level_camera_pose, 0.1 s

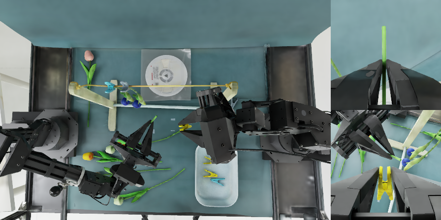R 26 522 14, -77 63 -7, -22 -16 96, 13. L -70 668 23, 50 -3 87, 85 23 -48, 3. Camera 975, -3 99 10, 100 3 0
R506631253423563493478484596013 L483667256550497587585523452003

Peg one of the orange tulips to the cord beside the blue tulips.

R498621264413549496490490599010 L483657258537468587593511464000
